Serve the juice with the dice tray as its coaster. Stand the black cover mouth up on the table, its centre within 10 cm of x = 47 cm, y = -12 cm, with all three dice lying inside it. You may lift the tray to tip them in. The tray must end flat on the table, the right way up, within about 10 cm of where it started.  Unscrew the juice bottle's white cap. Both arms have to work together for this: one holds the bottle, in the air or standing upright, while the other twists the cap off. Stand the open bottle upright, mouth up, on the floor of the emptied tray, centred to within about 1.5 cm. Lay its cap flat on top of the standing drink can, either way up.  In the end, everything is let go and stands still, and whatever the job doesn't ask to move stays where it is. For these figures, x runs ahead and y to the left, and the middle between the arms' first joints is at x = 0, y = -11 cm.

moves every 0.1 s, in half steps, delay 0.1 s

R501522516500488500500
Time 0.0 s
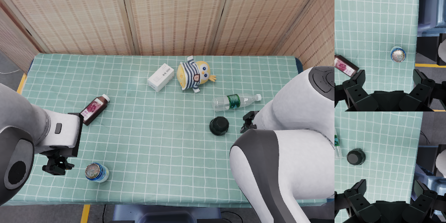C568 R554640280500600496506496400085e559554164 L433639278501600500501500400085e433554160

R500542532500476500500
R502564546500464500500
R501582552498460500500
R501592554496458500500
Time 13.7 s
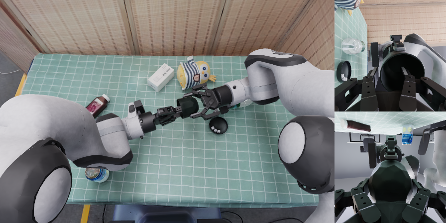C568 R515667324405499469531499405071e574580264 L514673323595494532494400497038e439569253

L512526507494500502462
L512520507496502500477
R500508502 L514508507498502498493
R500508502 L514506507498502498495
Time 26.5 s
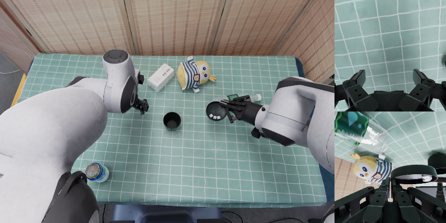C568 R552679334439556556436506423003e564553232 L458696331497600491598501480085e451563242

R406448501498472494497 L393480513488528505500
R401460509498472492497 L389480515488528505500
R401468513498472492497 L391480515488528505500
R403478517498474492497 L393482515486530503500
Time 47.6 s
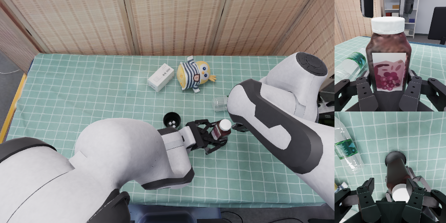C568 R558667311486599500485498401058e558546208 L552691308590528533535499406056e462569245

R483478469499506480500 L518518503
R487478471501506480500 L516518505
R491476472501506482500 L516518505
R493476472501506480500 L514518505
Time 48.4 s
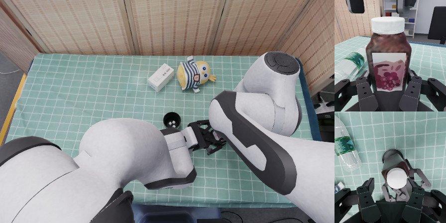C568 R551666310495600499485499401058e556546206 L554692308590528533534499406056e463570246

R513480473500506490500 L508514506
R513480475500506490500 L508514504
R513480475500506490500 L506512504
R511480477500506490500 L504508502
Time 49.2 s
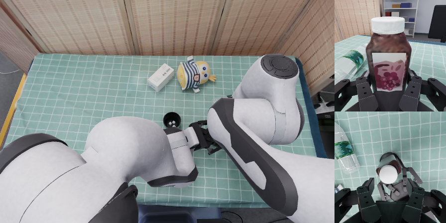C568 R552663306500600500483500402058e555546200 L555694308590528533534500406056e464572248

R504506506 L496494500
R502506506 L496494498
R500506508 L496494498
R498506508 L496494498
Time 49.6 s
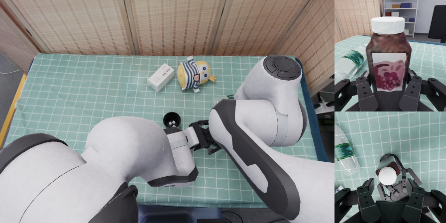C568 R553663306500600500482500402058e555546199 L555694308590528533534500406056e464572248

R498506508 L496494498
R498506508 L496494498
R498504508 L496494498
R500502508 L496494498
R500498510 L496494498
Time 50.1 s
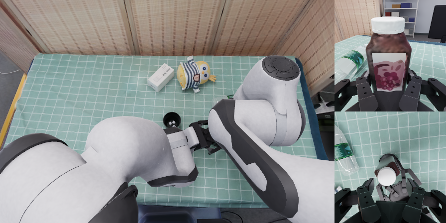C568 R553664306500600499482499402058e555546200 L555694308590528533534500406056e464572248

R500496510 L496496498
R500496506 L496496498
L496498498
L496500496
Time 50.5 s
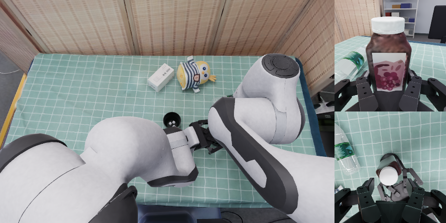C568 R553664307500600500482500402058e555546201 L555693309590528533534500406056e464572247

L496500498
hold
hold
hold
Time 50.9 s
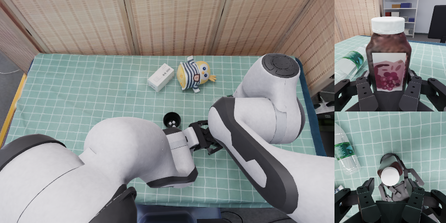C568 R553664307500600500482500402058e555546201 L555693308590528533534500406056e464571247

hold
R498520498 L500506502
R498538498 L500510500
R496556496 L500516500
R494568492 L500522498
R494560492 L500524500
R494548492 L500526502
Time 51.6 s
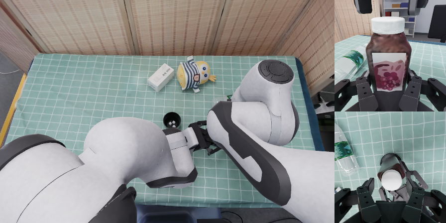C568 R553670307500600500483500402058e555546205 L554694308590529533534500406056e464571247

R494532494 L502528504
R496522496 L504530504
R496512494 L504534506
R496506494 L506536506
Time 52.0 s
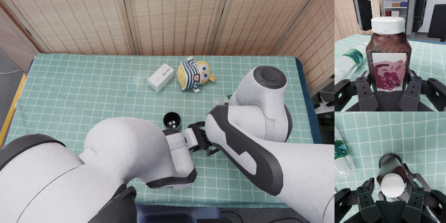C568 R553675307499600500483499401058e556546209 L554695307590529532534499406056e464572247

R496504492 L506532508
R496502492 L508526508
R496504492500502498460 L508522510
R496504492500502498460 L510520510
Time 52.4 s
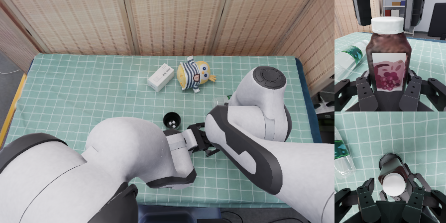C568 R553675307499600500483499401057e556546210 L553697307590530532534499406056e464572248

R496504494500502498460 L509518512
R498500496500502498460 L510518508
R500498498500502500464 L512514505
R500498496500502500464 L510514502
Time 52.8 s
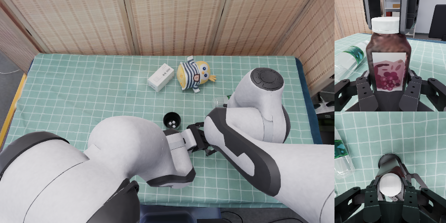C568 R552676307500600500483500401036e556546210 L553697308590528533535499406056e464573249

R498500496500456500464 L508514502
R498500496500408500490 L506514500
R496500494498372502490 L506514500
R496500494498394502490 L504514498
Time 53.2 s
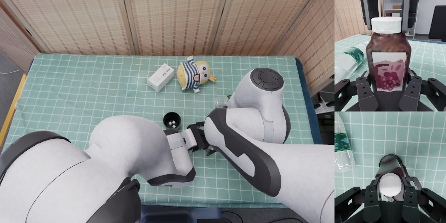C568 R553676307501600500506500400036e556546210 L554697308590527533535500406056e465574249

R494500494498386502490 L504514498
R492500494498372500490 L502514498
R492500494498356500490 L502514498
R492500494498390500490 L500514498
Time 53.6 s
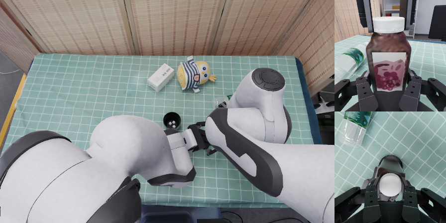C568 R553676307500600501562500422036e556546210 L554697308591527533534501406056e465574249

R492500494498386502490 L500514498
R492500492498372500490 L500514498
R492500492498356500490 L500514498
R494500492498388500490 L500514498
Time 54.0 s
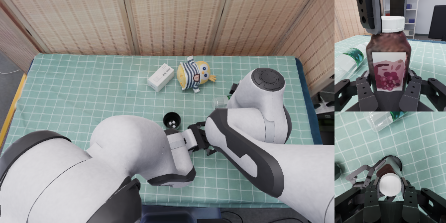C568 R553676307500600501596500471036e557546210 L554697308591527533534501406056e465574250

R494500492498384500490 L500514498
R494500490496402500490 L500512498
R494500490496412500490 L500512498
R494494490496432500490 L500512498
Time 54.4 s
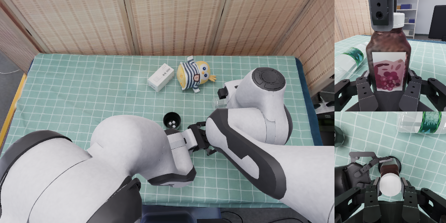C568 R553675307500600502597499525036e557546209 L555697308591527533534501406056e465575250

R494488490496444500490 L500512498
R494478490496462502490 L500512498
R494470490496476502490 L500512498
R494466490496486502490 L500512498
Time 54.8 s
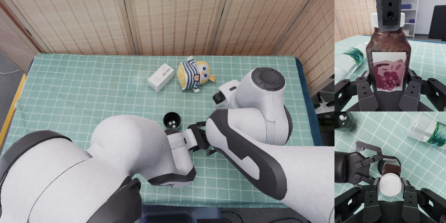C568 R553675307500600502587499549036e557546208 L555697308591527533534501406056e465575250

R494462490496490502490 L498512498
R494462490496492502490 L498512498
R496462494496492502490 L498512496
R500464498498494502490 L496514496
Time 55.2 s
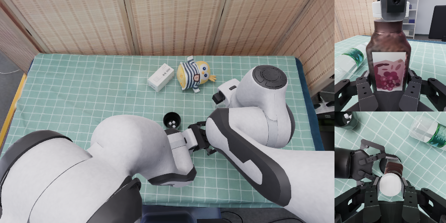C568 R552672306500600501586499550036e558546206 L555697309591526533534501406056e465575250

R500464500498494502490 L496514494
R502468502498494502490 L496512494
R502474502498494502490 L496512494
R502478502498494502490 L496512494
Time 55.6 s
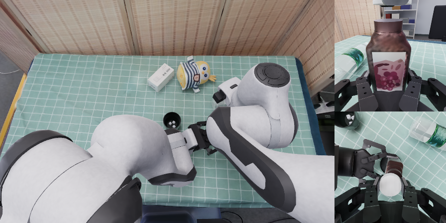C568 R552669306500600501586499551036e558546204 L555697309591526533534501406056e465575250

R502482500496494502490 L496512494
R502484500496494502490 L496512494
R502484502496494502490 L496512494
R500484504 L496512494
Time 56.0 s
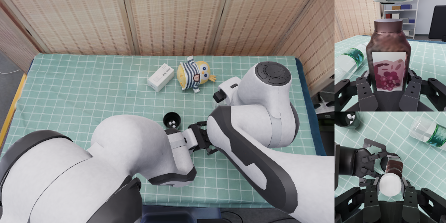C568 R552668305500600500586500551036e558546203 L555697309591526533534501406056e465575250

R498488502 L496512494
R498494500 L496512494
L496512494
R498502498 L496512494
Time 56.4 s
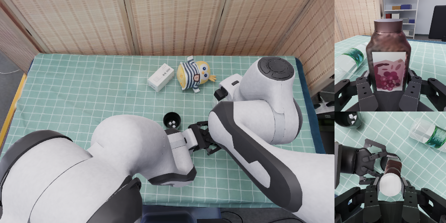C568 R552666306500600499585500553036e558546203 L555697309591526533534501406056e465575250

R498504498 L496512494
R498504498 L496512494
R498504498 L496512494
R498504498 L496512494
R498504498 L496512494
R498504498 L496512494
R498504498 L496512494
L496512494
L498510498498500502490
L500508502500500500490
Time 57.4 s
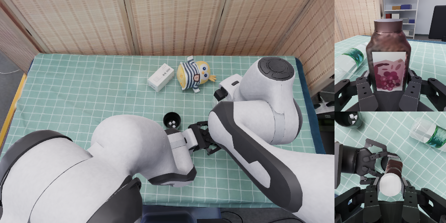C568 R552666306500600499585501553036e558546203 L555697309591526533534501406056e465575250

L500506502500500500529
L500504502500500502529
L498502500500500502529
L498498498500500502522
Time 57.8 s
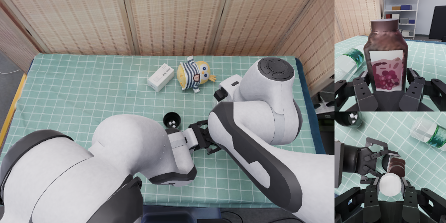C568 R552667305500600499585501553036e558546203 L556698309591526533534501406076e465575250

L473478489498500502509
L447458477
L423442468
L402424459498500506500
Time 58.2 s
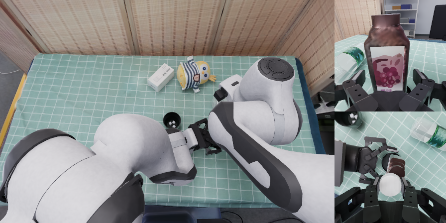C568 R552667306500600499585501553036e558546203 L554699310590527534535501406085e464575250

L410422460
L406410453496500506500
L406406449494502510500
L414416448492502510500
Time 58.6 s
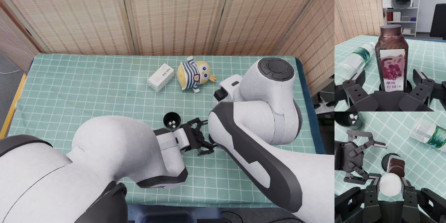C568 R552667306500600499585501553036e558546203 L545693308589529534535503406085e460569246

L408414448491502512500
L405412445491500512500
L408422448491500512500
L402420447491500512500
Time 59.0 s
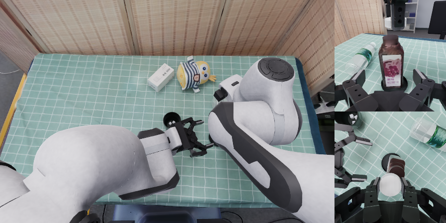C568 R552667306500600499585501553036e558546203 L536684304588535533534503406085e454559235

L399420445491500514500
L406428449491498512500
R472500493 L398428453491498514500
R445500485 L392430455491498514500
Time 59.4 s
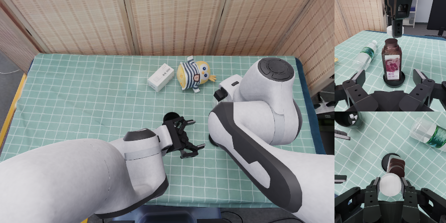C568 R552667306500600499585501553036e558546203 L527677302586540532534502406085e449553226

R437500481 L398440459491498512500
R423498476 L391444467491496512500
R421496472 L385450470491496514500
R431492475 L395458471491496512500
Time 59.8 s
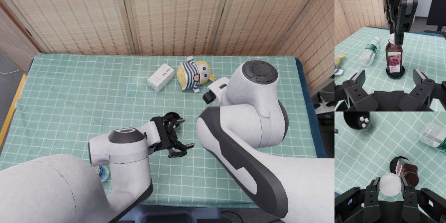C568 R542668304499600498584502555036e557546203 L516670301583547530533502406085e443549216

R429490473502506498490 L391462479493496512500
R427490470504506498490 L389468481493496512500
R435490473504506498490 L397474481493496512500
R431490471502506498490 L395476485491496512500
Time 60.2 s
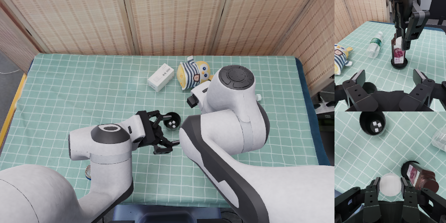C568 R531668301499600499584501555036e556546202 L504666303580552529533502406085e439547209

R427490468 L393476485491496512500
R437490473 L403476483491496512500
R431490471 L401474485491494512500
R427490470 L399474485491496512500
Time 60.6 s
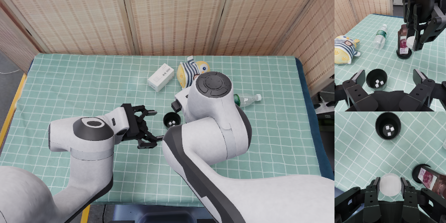C568 R520668297500600499584501554036e554546201 L491665306576558528533502406085e436546206

R435488475 L411476482494496510500
R429488477 L407474485494496510500
R425488478 L406472487492496508500
R433488483 L417472486492496508500
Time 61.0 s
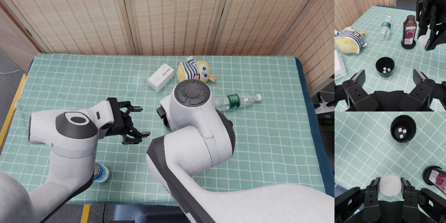C568 R509668292500600499584501554036e553546200 L478663309572564527533503406085e434546204

R425488484 L414470490492496506500
R419490484 L410470492492496508500
R426492488 L422472490492498506500
R421496486 L416472492492496508500
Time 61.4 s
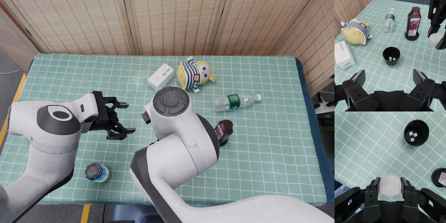C568 R499667288500600500584500554036e552546200 L466662312568569526533503406085e432546203

R415498486 L414472492492496508500
R422500490 L424474490492496508500
R416502488 L420474492492496508500
R412502488 L416476494490498510500
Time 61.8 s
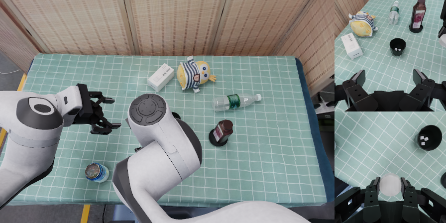C568 R488666285500600501584500554036e550546201 L454659315564573526534503406085e431546203

R420502490 L424480492490498508500
R416504488 L418482494490496508500
R414506488 L414486498490496510500
R424506492 L424490496488496507500
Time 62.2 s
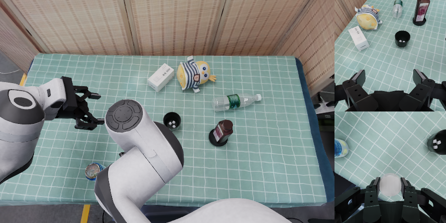C568 R476667281499600500584501554036e547547205 L440655317559577525534504406085e429546203

R420510492 L420490500488498509500
R418512492 L416492502488498509500
R426512496 L424492500488498507500
R420518494 L418492502488496509500
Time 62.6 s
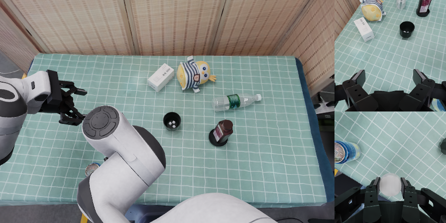C568 R466668278498600499584502554036e544547209 L430654320555580523533505406085e428546205

R416522494 L414490504488496509500
R426522498 L422490500488496509500
R418526496 L438492497488496505500
R412530496 L452494492490496504500
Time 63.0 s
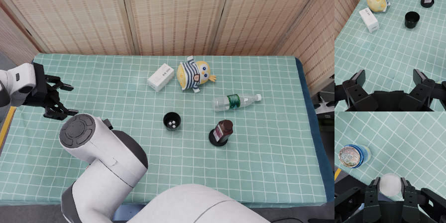C568 R456670274499600499584502554036e540549214 L418653323550584522533504406085e427547210

R424526500 L469496486490496502500
R420526498 L471496485490496504500
R422526498 L473494483490496504500
R426524500 L471492483490496502500
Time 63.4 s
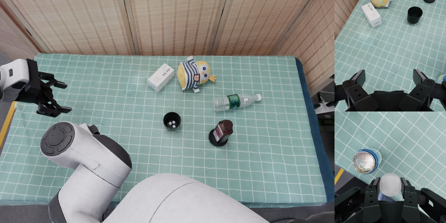C568 R446674271499600498584502554036e535552220 L413652325548585521533504406085e426548212

R442518505 L477492481492496500500
R450514508 L479494479492496500500
R455512510 L481496479492496502500
R459510512504504498490 L483496477492496502500
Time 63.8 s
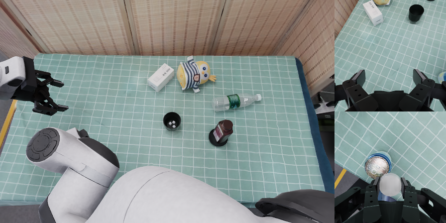C568 R438677269499600498584502554036e530555225 L411652326547586520534504406085e426548214

R461508510504504496490 L485494477492496502500
R465508510504502496490 L485494477492496500500
R469508511504502496490 L485494477492496500500
R471506513504504496490 L485494477492496500500
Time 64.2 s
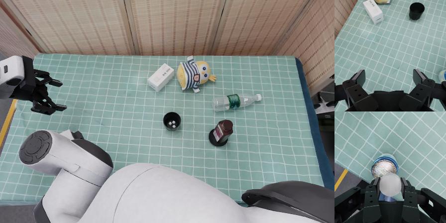C568 R433679267499600498584502554036e528557227 L409652327546586520533504406085e425548214

R473506513504504496490 L485494477492496500500
R475506515506504496490 L487494477492496500500
R481504515506504496490 L489494475492496500500
R485502515504504496490 L491496476492496500500
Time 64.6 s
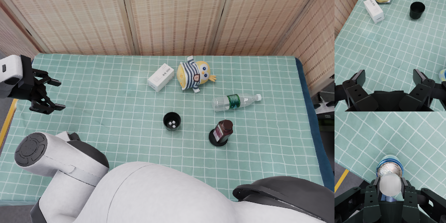C568 R431680267499600498584502554036e527558228 L408652327546586520533504406085e425548215

R489500517504504496490 L491496474492496500500
R491498520504504496490 L493496474492496500500
R493498520504504496490 L493496474492496498500
R493500520504504496490 L495494478494496498500
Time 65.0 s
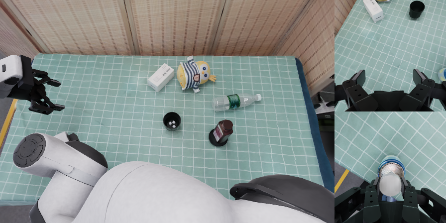C568 R430680267498600498584502554036e526558228 L408652326546587519533503406085e425548215

R495500516504504496490 L497492484
R497502512 L501492488
R500502506 L504490492
L506490494
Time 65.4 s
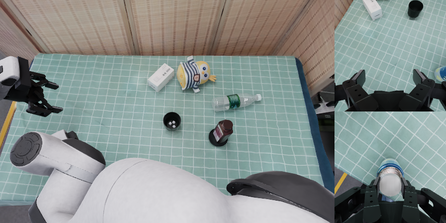C568 R429680269500600500585500552036e525559229 L407652324546587517535500406085e425548214

L506492494
R502498496 L504496494
R502496498 L504500494
R502496498 L504504494
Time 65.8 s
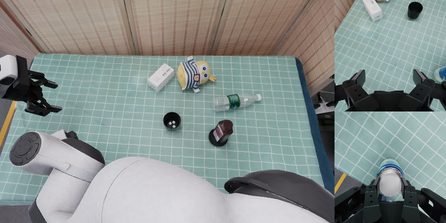C568 R429680269500600500585500552036e525559230 L407650324546587518535501406085e425548213

R502496500 L504506496
R504496500 L502506498
R504496500
R504496500
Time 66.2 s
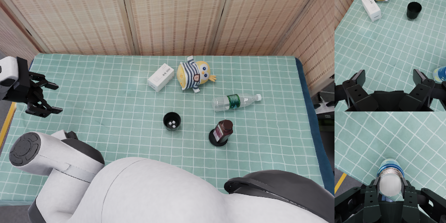C568 R429680269500600500585500552036e525559230 L407651323547587517535500406085e425548213

R504496500 L500500504
R502496500 L500500504
R502496500 L500500504
R502498500 L500500504
R504498498
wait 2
